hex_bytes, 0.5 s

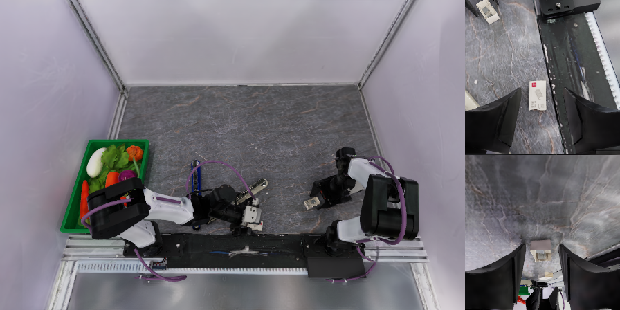R 299 940 323, -10 99 -6, 34 -3 -94, 49. L 60 891 226, 88 45 -16, -19 2 -98, 62. Camera 954, -2 87 48, 100 2 0

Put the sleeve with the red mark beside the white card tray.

8957E77EB8177EB80061A7A57F48647F27CA7EE3B1
